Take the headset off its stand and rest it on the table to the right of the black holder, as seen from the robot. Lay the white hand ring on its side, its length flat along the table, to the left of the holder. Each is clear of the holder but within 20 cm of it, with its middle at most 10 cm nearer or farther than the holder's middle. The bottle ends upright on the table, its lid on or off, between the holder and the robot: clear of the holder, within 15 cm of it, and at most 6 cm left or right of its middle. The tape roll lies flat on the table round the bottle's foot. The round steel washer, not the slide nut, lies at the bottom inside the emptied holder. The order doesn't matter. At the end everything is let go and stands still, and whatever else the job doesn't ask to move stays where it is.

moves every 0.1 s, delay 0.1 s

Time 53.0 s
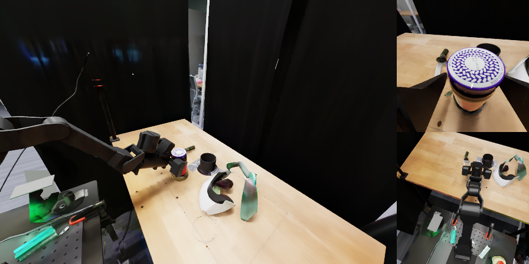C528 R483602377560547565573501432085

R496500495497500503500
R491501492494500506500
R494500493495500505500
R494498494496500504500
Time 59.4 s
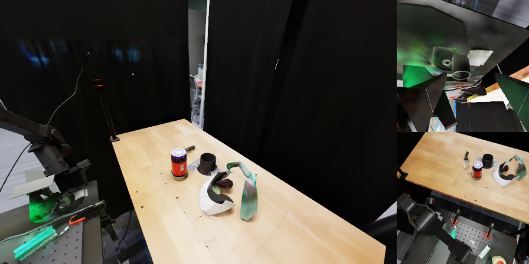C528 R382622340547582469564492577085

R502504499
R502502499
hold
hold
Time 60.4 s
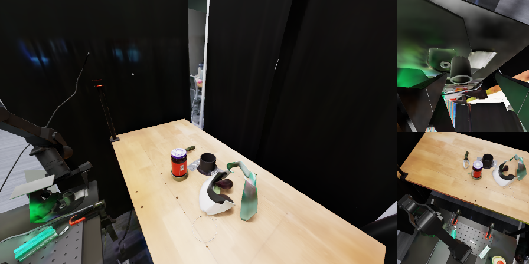C528 R383625339547583470563492577085

R506509495
R500500500500500500500
R500500500500500500500
R502501498
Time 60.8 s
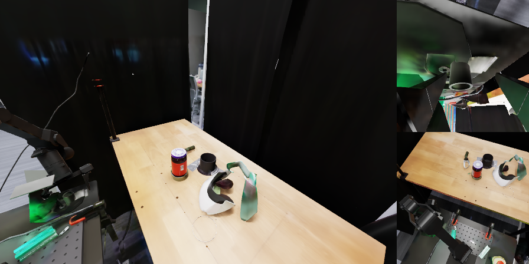C528 R383627339546584471563492577085

R501502498
R501501498
R502501498
R501503498
R500505499498501499500
R500505498
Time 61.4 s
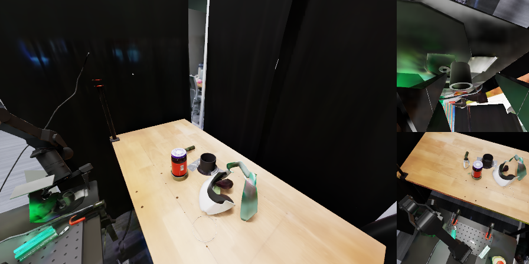C528 R383627339547583471563492578085

R500505499
R500504499
R501504499
R500504499
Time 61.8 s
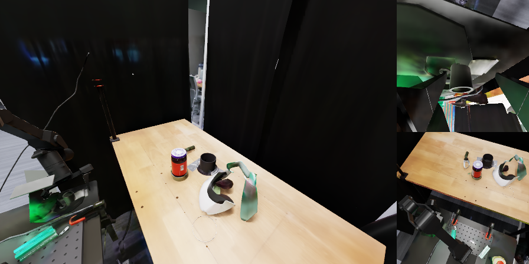C528 R383628339548582470563492578085

R498503499
R496502500499499500500
R495503502499498500500
R495502502500498500500
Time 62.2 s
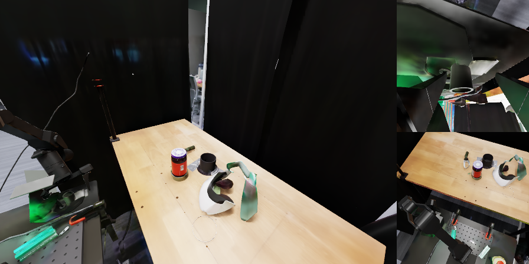C528 R382628339549581469561492579085

R495502502500498500500
R495502503
R495502504500498501500
R496501504
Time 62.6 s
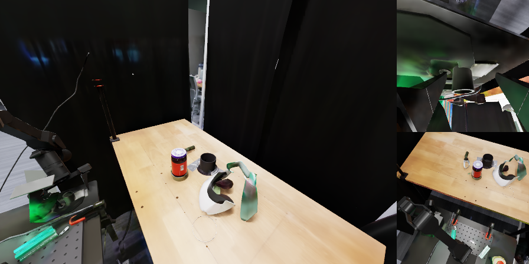C528 R381628340551581470559493580085

R497502502
R497502503501499500500
R497502503500498500500
R496501504500498500500
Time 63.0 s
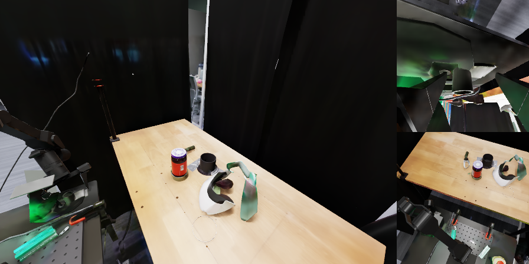C528 R380628341551581471558493581085

R495501505501498500500
R496501504
R496501505501499501500
R495502505501498501500
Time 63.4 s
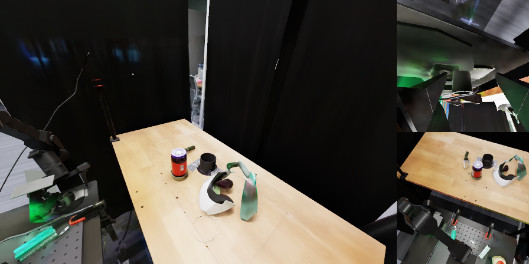C528 R379628341552581472555493583085

R495502505
R497501503
R498501503
R498502502
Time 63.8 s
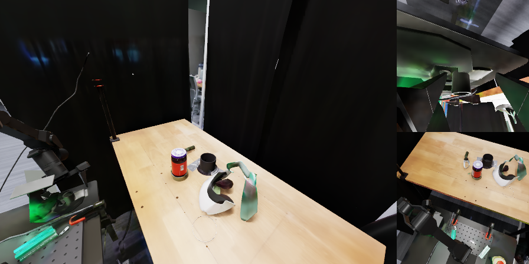C528 R378628342553581473553494584085

R498501502
R498502501
R498502502
R498501502
R498501502
R498501501
R498502502
R498502502
R498501502
R498501502
R498501502
R498501503501499501500
R497500503
R497500502
R498500503
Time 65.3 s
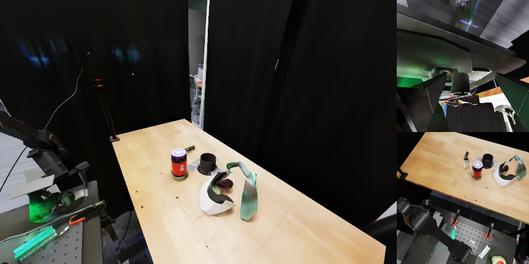C528 R378628343552581474553494585085

R499501502
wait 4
R498500501
R498499501
hold
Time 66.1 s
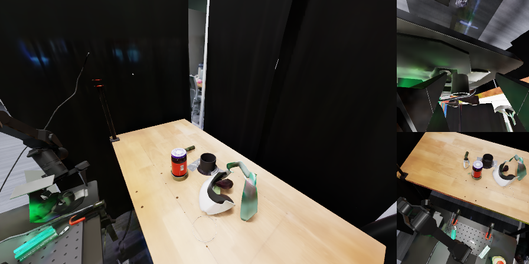C528 R377628344552582474553493585085

hold
R500499499
R500498499
R500498500
hold
R500498501
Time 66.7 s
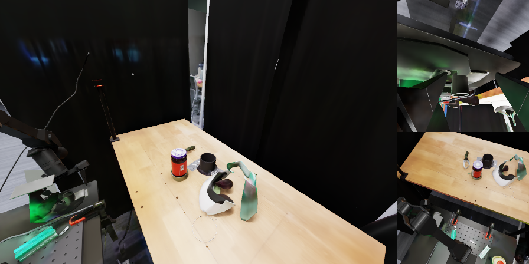C528 R376628344551582475553493584085

R500497500
R497494499499499500500
R494490499
R493491496499498500484
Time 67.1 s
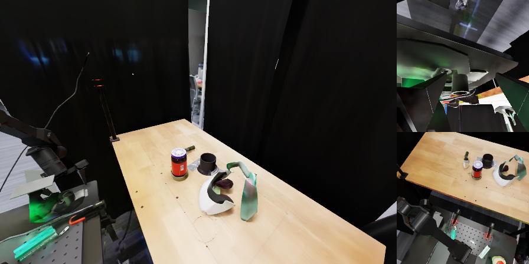C528 R376627345551582475553493584085

R493495493498497501484
R495497493498497501494
R496498492498497500492
R496498493499497500485
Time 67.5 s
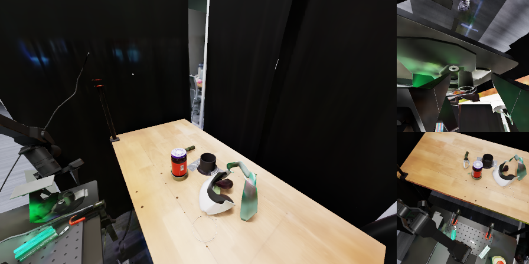C528 R373624343551583476550495586064

R496499493498498501500
R497499494498498501500
R498499494499498500485
R498499494499498500485
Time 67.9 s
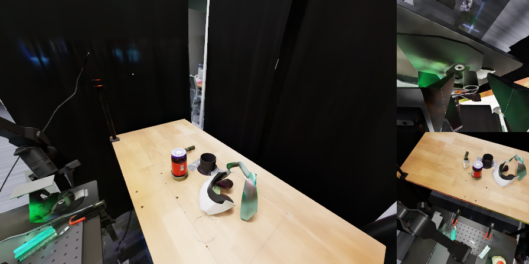C528 R371624340550583476548496588049

R498499495
R498499495498498500500
R498499495
R498498496
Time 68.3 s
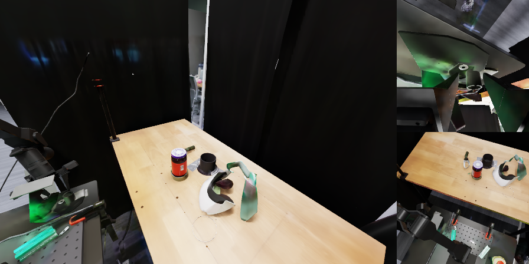C528 R370624339551583476546497589042

R498499496499499500487
R498499495499498501487
R498499494
R498499495499498500500
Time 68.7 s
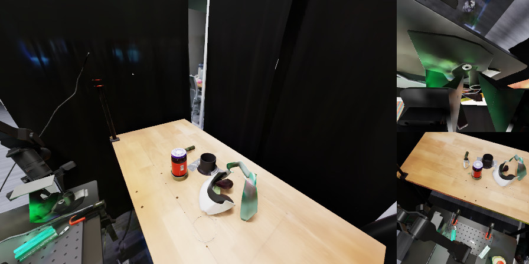C528 R369624337550583477544498590028

R498499495
R498499496499498500500
R499499497
R500499498
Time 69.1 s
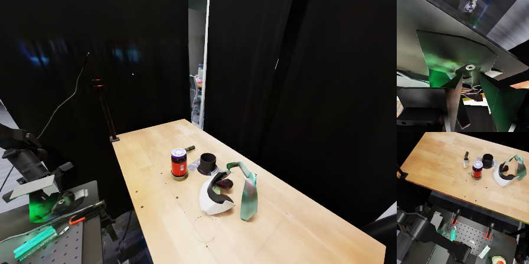C528 R368623336551583477542499591029

R501499498
hold
hold
R501499499
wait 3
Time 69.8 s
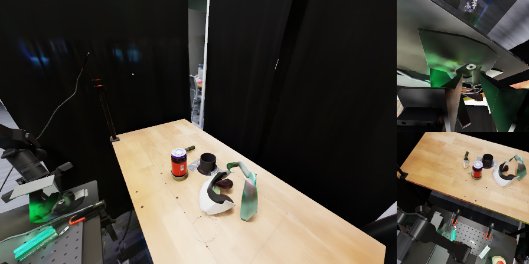C528 R368623336551583477542499591029

R502503499500501500500
R503505499
R503505499500501501500
R503505499
R503504499500501501500
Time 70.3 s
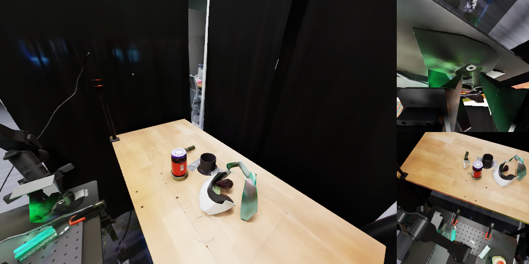C528 R369625336550584477543499590029

R502504499
R501503500
R501503500500502500500
R502504499
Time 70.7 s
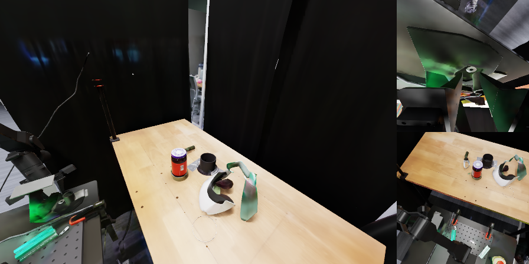C528 R369626335549584476544500590029

R503504499
R502503499
R502503499
R503504499
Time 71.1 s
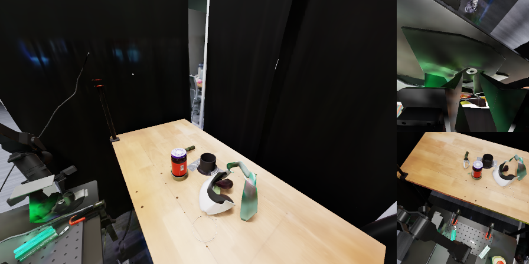C528 R370627335548584476545500589029

R503505499
R502503499
R504504497
R505506497
R504506498
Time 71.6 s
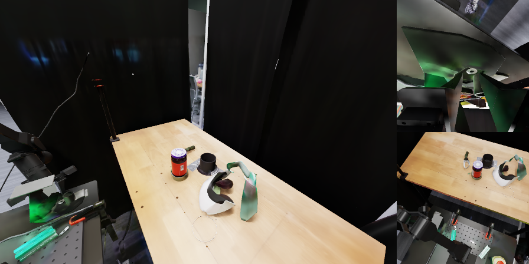C528 R370627335548585476545500589029

R504506498
R504505498
R504505498
R504505498499501499495
R504505498499501499495
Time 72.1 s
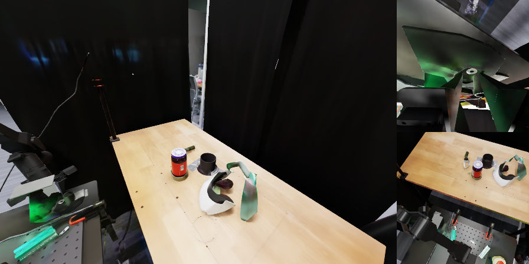C528 R370627335547585476544500590029

R505504499500501499490
R506503499500501499490
R508502501501502499495
R506503501500502499494
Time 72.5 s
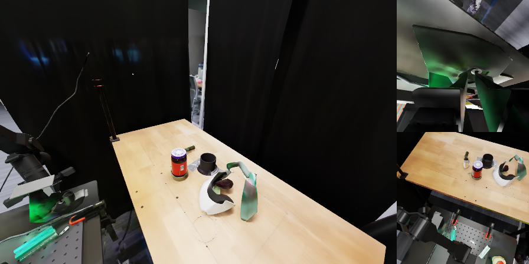C528 R369627333547584475543502590012

R509502505502502498495
R506502500500502499495
R500500500500500500500
R500500500500500500496
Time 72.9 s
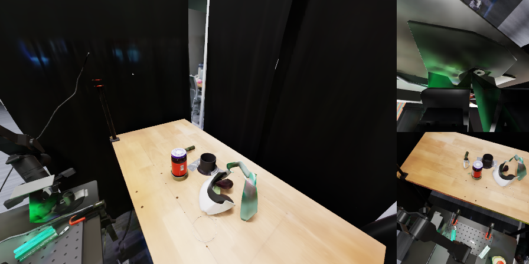C528 R370628333549583474544502590002

R498502502
R503501503
hold
hold
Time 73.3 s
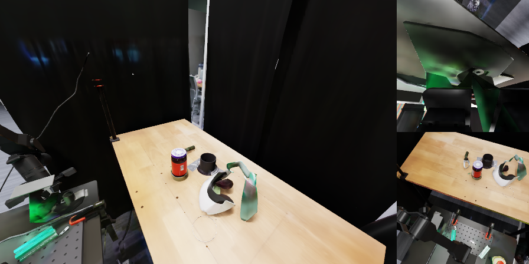C528 R370628333549584475543502590000

R500501499500500500505
R499499500500499500514
R500496501499498500507
R501496501497496500506
R503498502497494499500
R504499502497493499506
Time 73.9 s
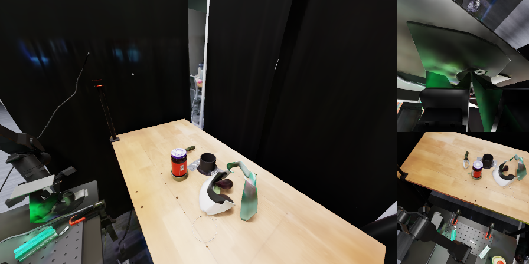C528 R370627334550583475540503591006

R505500502496493499500
R505500502496493500500
R503499501498496500500
hold
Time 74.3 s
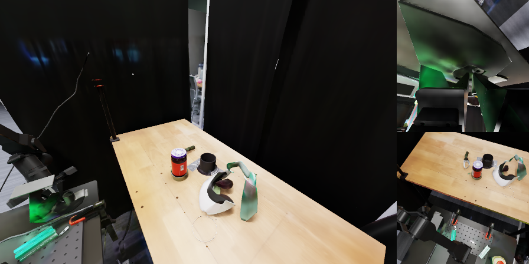C528 R372627334552582476532508595008

hold
hold
hold
R501500501500500500507
R503500502500500500507
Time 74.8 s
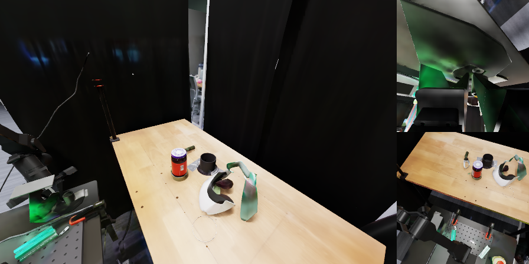C528 R372627334552582476531508595008

R504500503500500500506
R504500504
R503502504
R502503502
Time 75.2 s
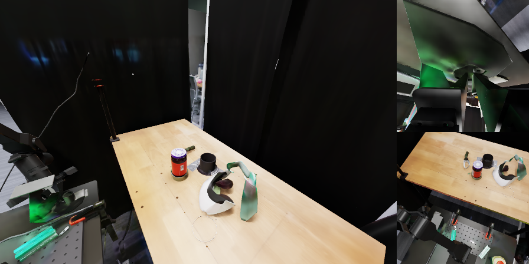C528 R372627334551582475532509594011

R503504502
R503504501
R503504502
R500500500500500500500
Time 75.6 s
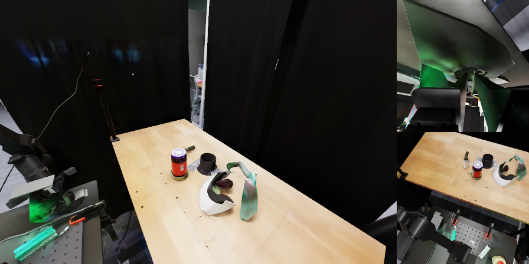C528 R372628334552581475530510595012

R500500500500500500500
R502496502
R501497502
R501498501
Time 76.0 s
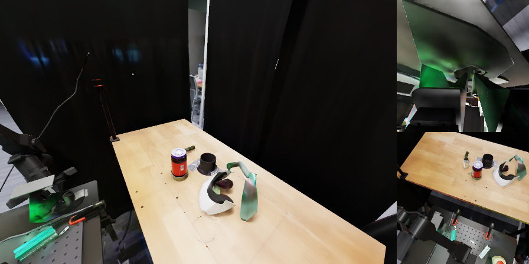C528 R372627334552582475531510595012

R500499502
R500499502
R501497502
R500496502
R499496503
R500497504
R500499505
R499500506
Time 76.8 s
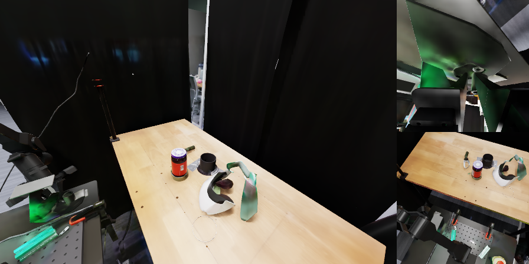C528 R371626334552581474531510595013

R499500505
R500499504
R500499503
R499499503
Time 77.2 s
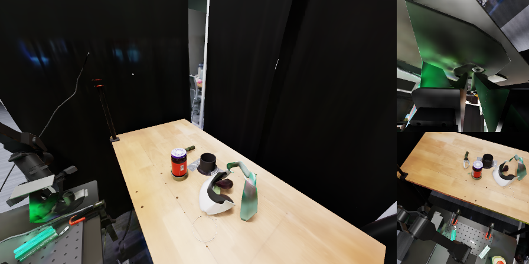C528 R371626334552581473531511594013

R500499503
R500499504
R500500503
R500499503
R500499503
R500499503
R499499503
R499499503
R500499503
R500499503
R500500506
R499501508
R499501508
R499502506
R499502506
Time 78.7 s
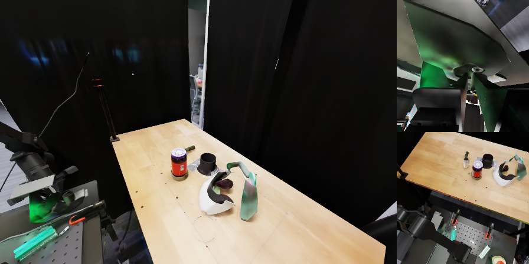C528 R372626335553580472532512594012

R499502505
R499502505
R499502504
R499502503
R499502503
R499502501
R500501498
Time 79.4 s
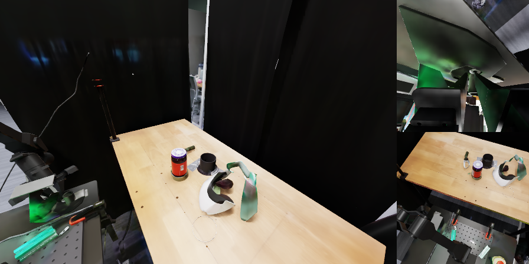C528 R371627336553581475531509595013

R499500495
R499501495
R499501494
R499501494
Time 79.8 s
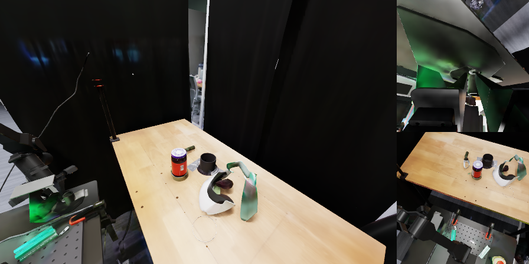C528 R371627336553581477530508595014

R499501495
R499501494
R498501496
R498501496
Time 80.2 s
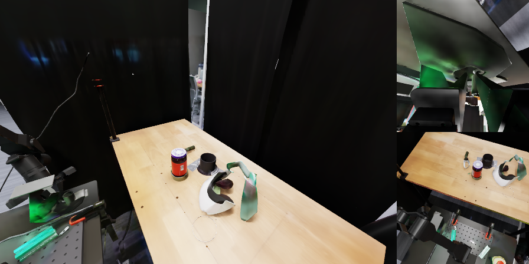C528 R371627334553581477530508595014

R499500496
R499500496
R499501498
R499501499
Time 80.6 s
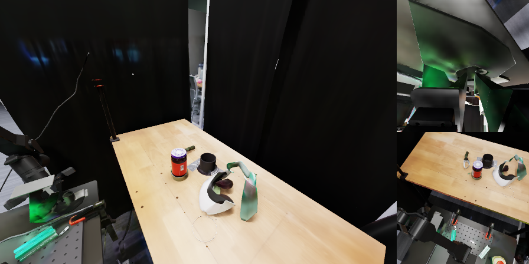C528 R371627333553581476530508595014

hold
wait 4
R500499500
R500497501
R500496503
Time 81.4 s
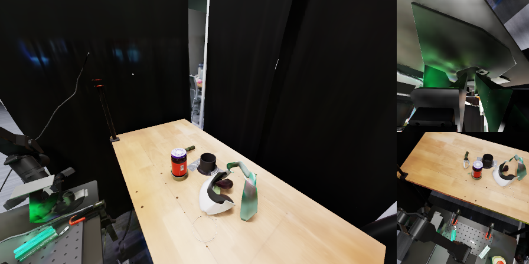C528 R371627333553581476530508595014

R501498504
R501499505
R501499503
R501499503
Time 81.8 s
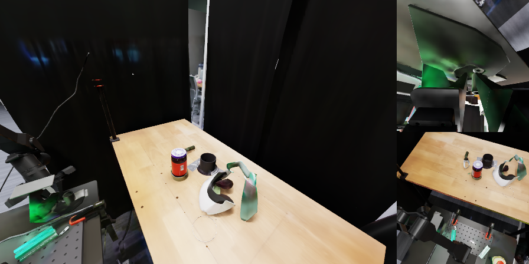C528 R371626334553582476531508595014

R501500504
R501499505
R501500505
R500500504
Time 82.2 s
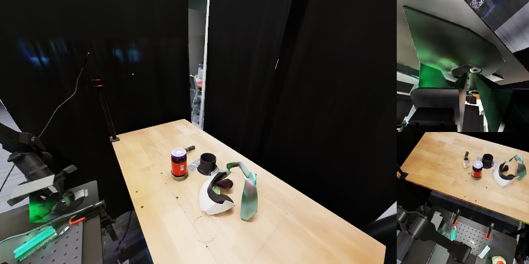C528 R371626336553582476531508595014

R500501503
R501501503
R501500503
R501501501
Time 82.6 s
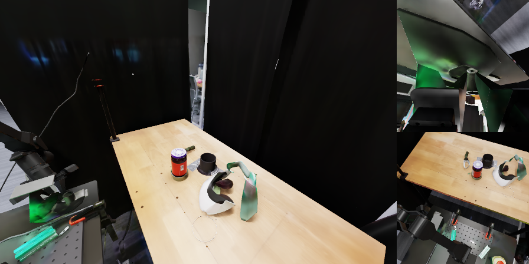C528 R371627337553582476531508595014

R500502500
R501503500
R500502500
hold
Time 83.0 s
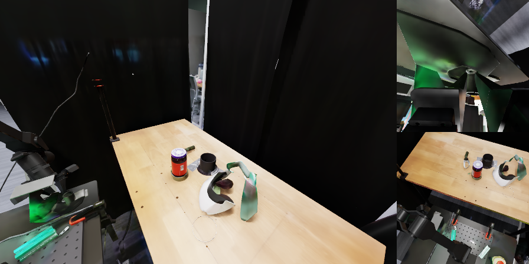C528 R371627338553581476531508595014

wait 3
R500501498
R500501497
R500501497
R500501497
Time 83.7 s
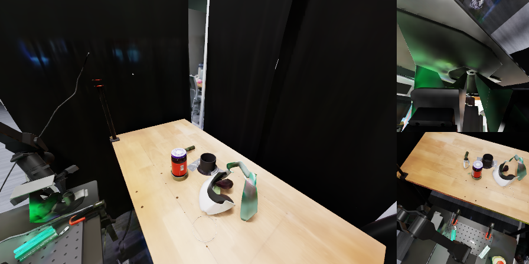C528 R371628337553581476530508595014

R500502497
R500502497
R500501497
R499502497
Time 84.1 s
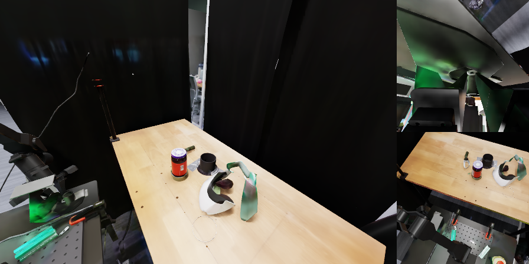C528 R371628336553581477530507595014

R499502496
R500502495
R499501496
R499501495
